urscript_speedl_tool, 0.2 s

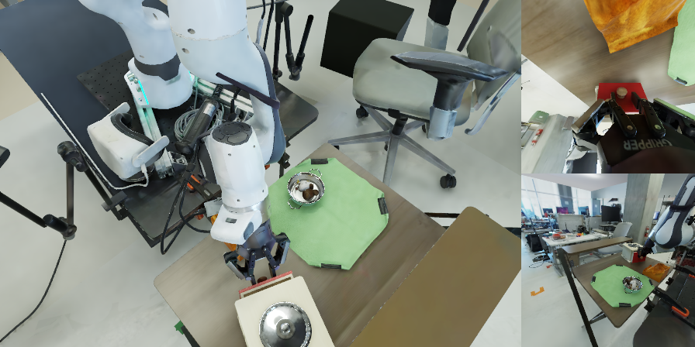R 6 739 238, 16 89 -44, 93 1 36, 42. Camera 810, 0 82 57, 100 0 0

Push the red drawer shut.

speedl(in_tool([-0.023, 0.001, 0.019, 0.00, 0.02, 0.00]), a=5)
rq_move(134)
